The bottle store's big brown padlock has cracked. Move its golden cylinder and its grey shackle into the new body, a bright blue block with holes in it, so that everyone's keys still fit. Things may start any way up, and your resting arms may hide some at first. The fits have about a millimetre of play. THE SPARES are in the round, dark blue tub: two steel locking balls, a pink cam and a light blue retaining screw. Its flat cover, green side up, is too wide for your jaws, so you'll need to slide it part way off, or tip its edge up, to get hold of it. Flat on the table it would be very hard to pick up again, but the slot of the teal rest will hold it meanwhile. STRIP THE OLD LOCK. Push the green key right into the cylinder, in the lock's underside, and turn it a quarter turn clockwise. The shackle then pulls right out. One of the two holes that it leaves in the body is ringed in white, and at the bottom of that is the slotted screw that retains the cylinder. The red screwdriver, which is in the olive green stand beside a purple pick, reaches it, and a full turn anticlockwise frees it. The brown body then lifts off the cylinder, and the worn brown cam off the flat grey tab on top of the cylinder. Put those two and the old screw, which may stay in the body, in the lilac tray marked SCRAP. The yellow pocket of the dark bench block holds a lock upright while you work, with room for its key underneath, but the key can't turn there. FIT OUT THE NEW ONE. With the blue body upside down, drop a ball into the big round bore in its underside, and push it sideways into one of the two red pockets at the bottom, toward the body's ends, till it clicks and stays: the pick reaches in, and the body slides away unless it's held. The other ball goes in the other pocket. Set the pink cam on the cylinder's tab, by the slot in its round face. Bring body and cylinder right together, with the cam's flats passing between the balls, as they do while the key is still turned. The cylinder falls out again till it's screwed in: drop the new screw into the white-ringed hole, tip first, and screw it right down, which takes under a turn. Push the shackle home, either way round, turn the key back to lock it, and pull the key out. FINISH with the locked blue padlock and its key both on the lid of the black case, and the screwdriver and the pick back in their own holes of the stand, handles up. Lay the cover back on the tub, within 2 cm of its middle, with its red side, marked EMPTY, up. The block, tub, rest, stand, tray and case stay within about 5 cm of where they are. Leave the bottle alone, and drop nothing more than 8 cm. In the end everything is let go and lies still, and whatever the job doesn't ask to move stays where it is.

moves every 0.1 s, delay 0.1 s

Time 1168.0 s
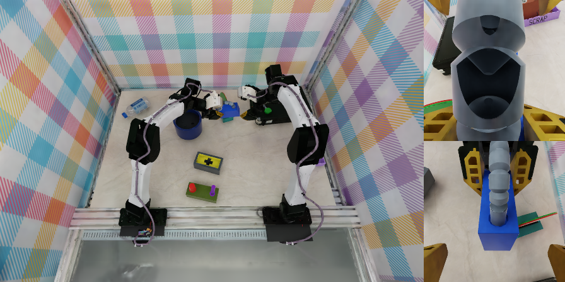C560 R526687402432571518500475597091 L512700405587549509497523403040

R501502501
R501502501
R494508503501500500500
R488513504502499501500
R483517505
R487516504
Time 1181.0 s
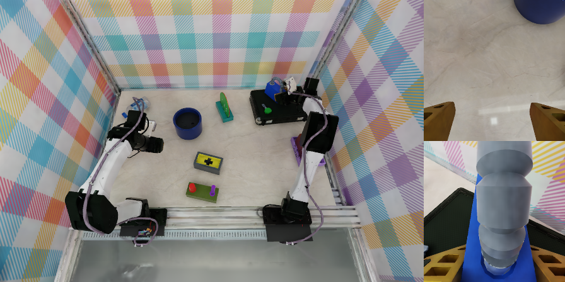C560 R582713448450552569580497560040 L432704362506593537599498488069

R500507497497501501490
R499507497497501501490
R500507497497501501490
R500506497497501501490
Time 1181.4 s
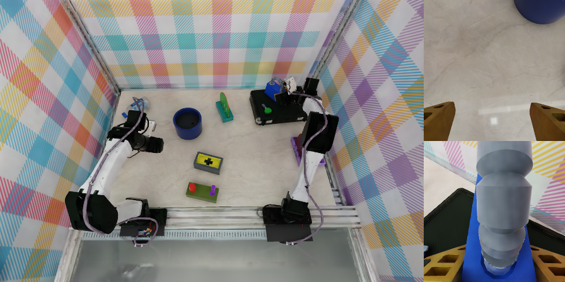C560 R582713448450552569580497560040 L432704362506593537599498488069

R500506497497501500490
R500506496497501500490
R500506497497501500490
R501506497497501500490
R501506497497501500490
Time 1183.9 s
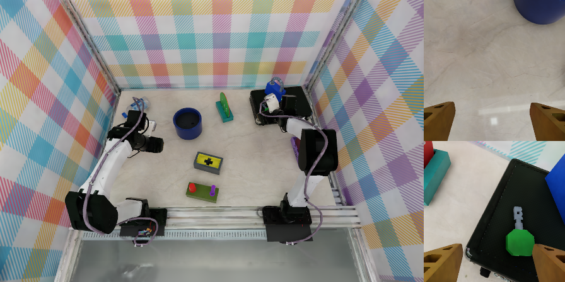C560 R560715420473563573587485546063 L432704362506593537599498488069

R470466512520510503500
R475464513519508503500
R476462513519508505500
R475462512520508507500
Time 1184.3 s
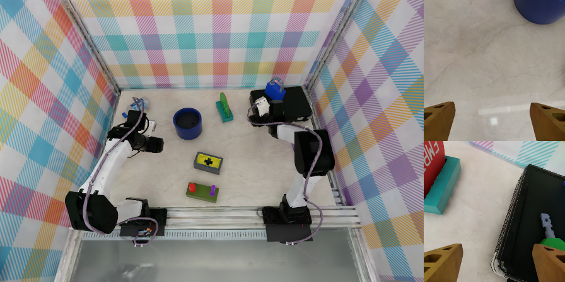C560 R549717418474559577589484543063 L432704362506593537599498488069

R469466508520509508500
R474464510518506507500
R473465510518506509500
R473467509517507511500
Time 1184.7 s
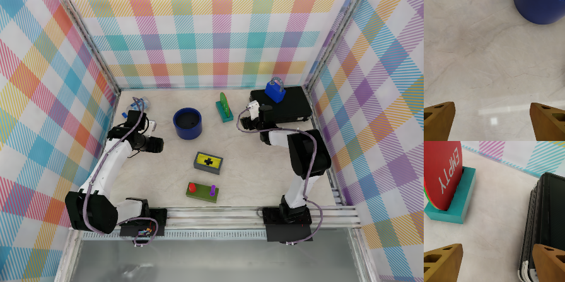C560 R539717415473553581591485540063 L432704362506593537599498488069

R468475504516507512500
R474476505514505510500
R475480505513505511500
R479482506513506511500
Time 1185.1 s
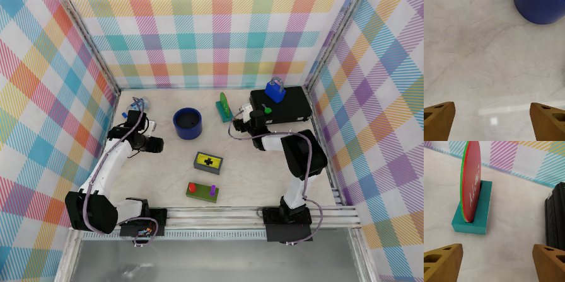C560 R530716412471546584592490538063 L432704362506593537599498488069

R478484504512506511500
R476484503511504511500
R481481505511504510500
R490478509511505509500
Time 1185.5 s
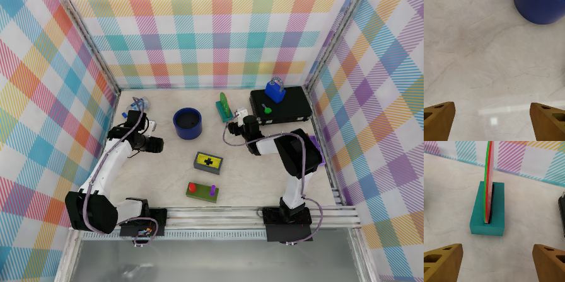C560 R523718409469543585593495536063 L432704362506593537599498488069

R493480514510505507500
R494482517509504506500
R493483519509504505500
R491480520509503506500
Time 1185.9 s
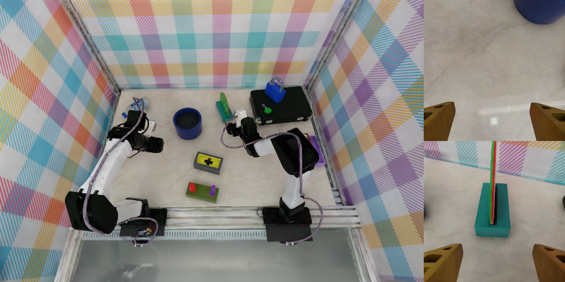C560 R522721409470543585594496535063 L432704362506593537599498488069

R489474522511503506500
R487470524512503507500
R488470524512503506500
R490470521511503506500
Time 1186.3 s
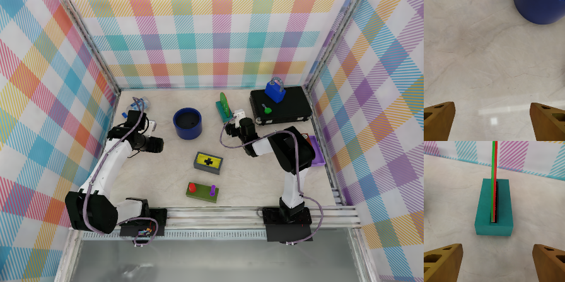C560 R521722411470542585594497535063 L432704362506593537599498488069

R493470519511503506500
R494470518511503505500
R494471517511502505500
R494471517511502505500
R493471517511502505500
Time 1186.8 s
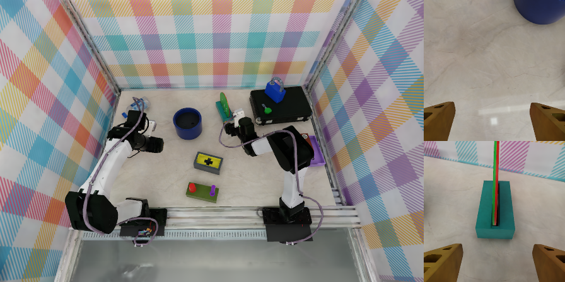C560 R520721412470541586594497534063 L432704362506593537599498488069

R495474515509502505500
R496481509507502503500
R498491504503501502500
R499498501
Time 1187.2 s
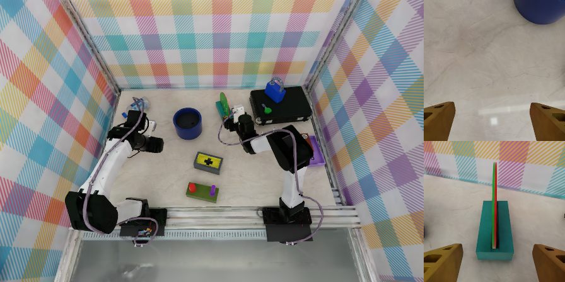C560 R519715415470532590595498532063 L432704362506593537599498488069

hold
hold
hold
R497505506500501499500
R495507511
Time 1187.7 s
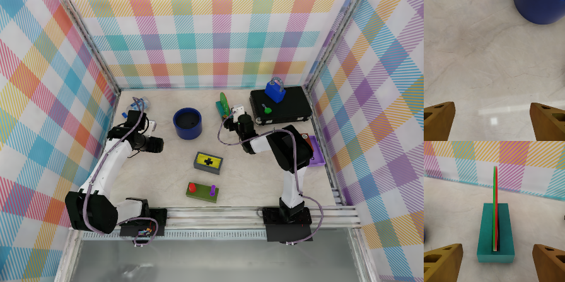C560 R519715416470532590595499532063 L432704362506593537599498488069

R493509513501501498500
R495506508
R496503507
R497500507
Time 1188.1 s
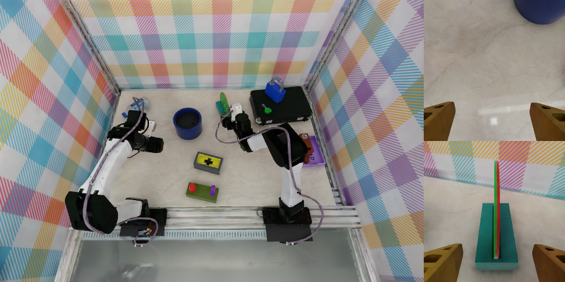C560 R517718420471533590595498531063 L432704362506593537599498488069

R497499509
R498502508
R498504508
R499505507
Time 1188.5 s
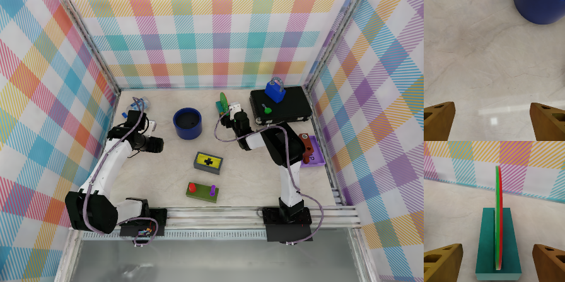C560 R515717422471531591595498531063 L432704362506593537599498488069

R500504506
R501503503
R502503501
R502503500
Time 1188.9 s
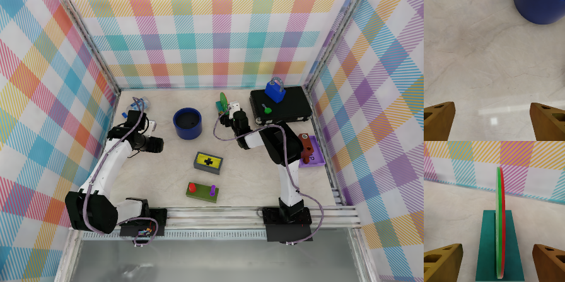C560 R515718424471531591595498531063 L432704362506593537599498488069

R502504500
R502504500
R501503500
R501503499
R500503499
R500503499
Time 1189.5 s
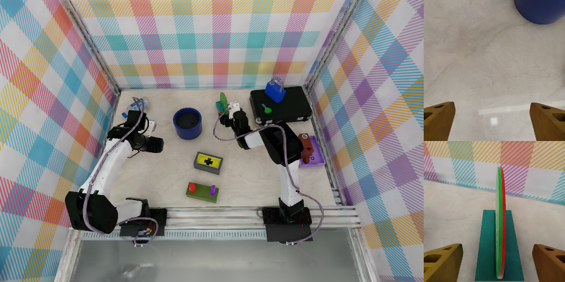C560 R515718424471531591595497531063 L432704362506593537599498488069

R500503499
R500503499
R501503499
R501503499
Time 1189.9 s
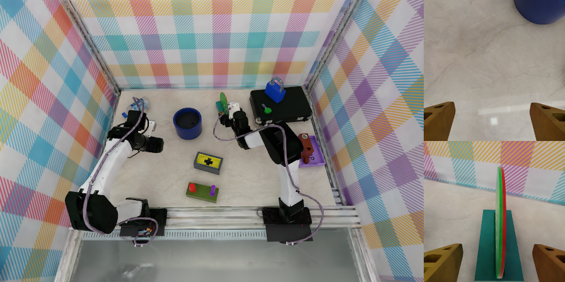C560 R515718424471531591595497531063 L432704362506593537599498488069

R500502500
hold
hold
hold
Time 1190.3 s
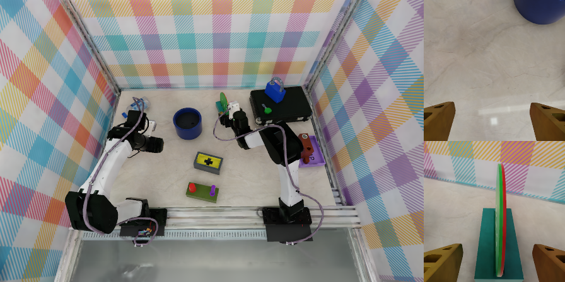C560 R515718424471532590595497531063 L432704362506593537599498488069

hold
hold
R500499500500500501460
R500499500500500501460
R500499500501500501460
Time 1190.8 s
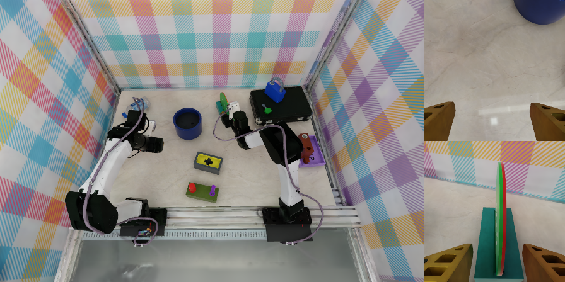C560 R515719424471532590595497531024 L432704362506593537599498488069

R500499500501500500476
R500499500501500500489
hold
hold
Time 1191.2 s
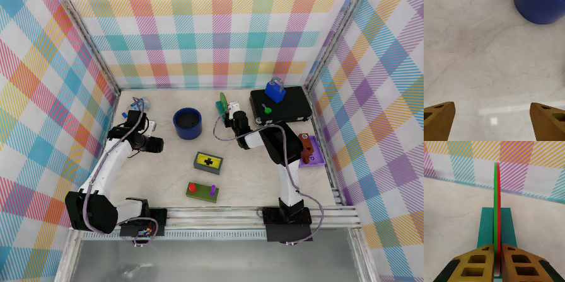C560 R515719424472532590595496531005 L432704362506593537599498488069

hold
R499484500
R499469500
R499451500
R499433499
R492436499508494497496
R486449499513489493496
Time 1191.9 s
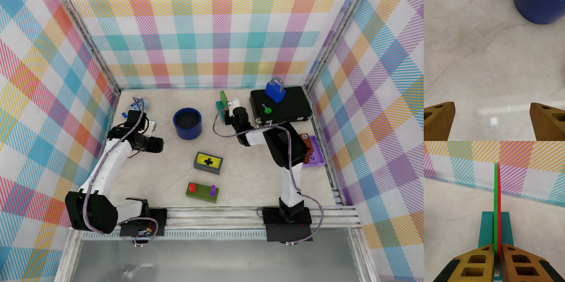C560 R514708424472532590595495531005 L432704362506593537599498488069

R482473496515485488496
R480483494516483486496
R478484494519482486496
R478489493521482485496
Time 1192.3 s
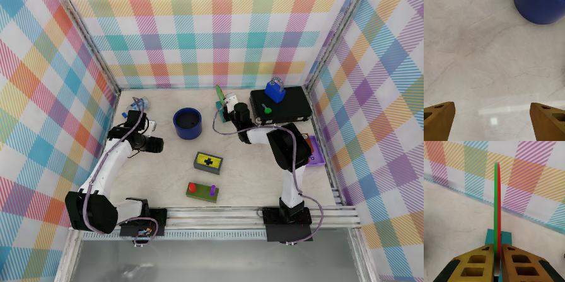C560 R510703424462526589588480543005 L432704362506593537599498488069

R479494490521482484496
R479495488521482484496
R479493486522482484496
R479491485523482485496
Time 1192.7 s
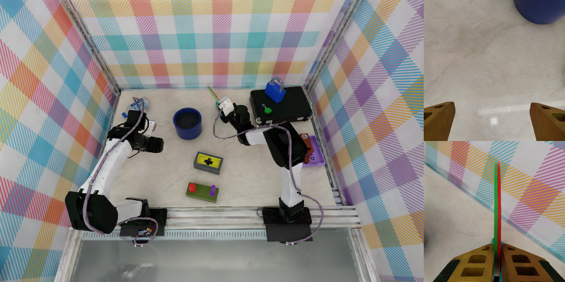C560 R504705422451519585575459552005 L432704362506593537599498488069

R480492483523483485496
R480493482523483485496
R480494481524483485496
R480494480524483485496
